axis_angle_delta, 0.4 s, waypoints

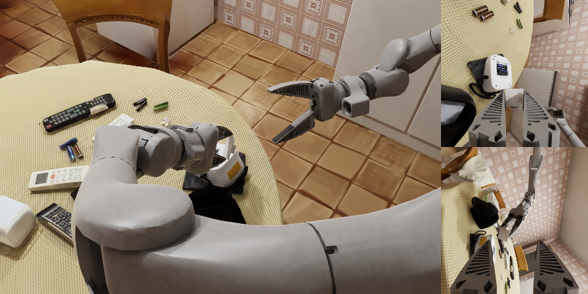R 463 -112 174, 42 91 1, 32 -16 93, 119. L 514 11 136, 11 -73 -67, 22 -64 74, 50. Camera 90 507 865, 44 -50 -75, -75 -66 0

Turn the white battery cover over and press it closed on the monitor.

right position: -0.5 -0.7 -1.0; rotation: -0.56 0.64 0.53 1.9; gripper: 12.0
left position: 2.4 -0.5 -0.5; rotation: 0.94 -0.34 0.00 17.4; gripper: 4.6
